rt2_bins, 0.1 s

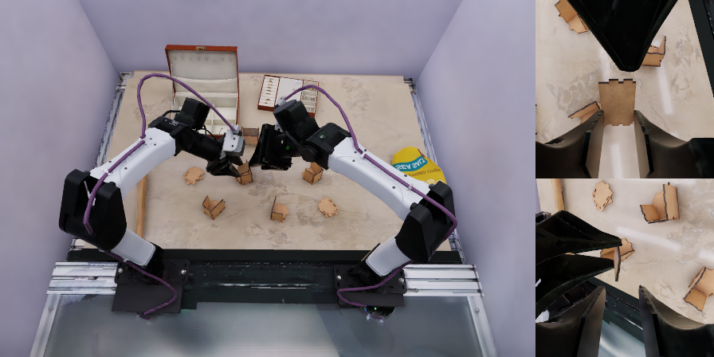R 250 17 208, 36 57 -74, 14 -81 -57, 34. L 258 72 162, -7 -84 -54, -99 11 -6, 30. Camera -193 -7 960, 47 0 -88, 3 -100 2

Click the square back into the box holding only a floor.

0 128 128 127 130 130 124 158 128 128 128 128 128 128 255
